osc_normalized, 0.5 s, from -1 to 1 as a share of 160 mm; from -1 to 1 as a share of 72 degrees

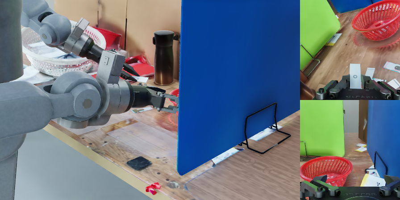R 417 -215 136, 95 14 -27, 14 -99 -1, 103. L 493 128 78, 68 -51 -53, -73 -52 -44, 21. Camera -112 -908 483, 50 78 -38, 84 -54 -1

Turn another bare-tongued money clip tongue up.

[0.000, 0.000, 0.000, 0.000, 0.000, 0.000, -1.00, -0.005, -0.007, -0.003, 0.492, -0.375, -0.391, 0.68]
